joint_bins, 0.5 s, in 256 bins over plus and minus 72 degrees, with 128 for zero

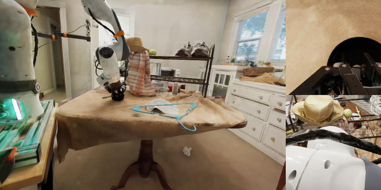R joints 17 20 1 -143 121 153 25, 448 191 34, 34 54 -77, 83 -56 -2, 23. Camera 174 -644 256, 48 85 -24, 88 -48 6

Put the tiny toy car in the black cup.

128 128 128 128 127 128 129 0
